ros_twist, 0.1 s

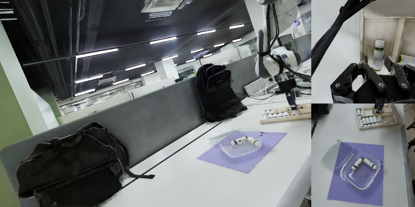R 412 -482 25, 1 -1 -100, -26 97 -1, 42. Camera 37 565 372, 87 -50 -5, -48 -80 -36

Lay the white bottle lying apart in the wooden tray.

twist: {linear: {x: 0.004, y: 0.002, z: 0.154}, angular: {x: 0.00, y: 0.00, z: 0.00}}
gripper: {position: 0.046}
